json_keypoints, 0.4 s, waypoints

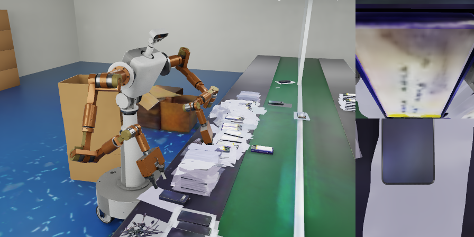R 612 -537 89, 42 4 -90, 9 -100 0, 84. L 669 -38 78, 32 14 -94, -38 92 0, 63. Base. Camera 1343 -1642 896, -47 82 -34, 87 50 0
{"right": {"points": [561.4, -541.9, 198.1, 607.3, -485.3, 89.5, 617.1, -588.8, 89.4]}, "left": {"points": [630.3, -54.6, 190.0, 653.3, 0.2, 77.7, 685.2, -76.9, 77.6]}, "base": [0.0, 0.0, 0.000]}

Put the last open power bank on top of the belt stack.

{"right": {"points": [561.4, -541.8, 198.1, 607.4, -485.2, 89.5, 617.2, -588.7, 89.4]}, "left": {"points": [631.5, -54.4, 197.1, 657.6, -7.3, 84.8, 683.1, -68.7, 84.6]}}
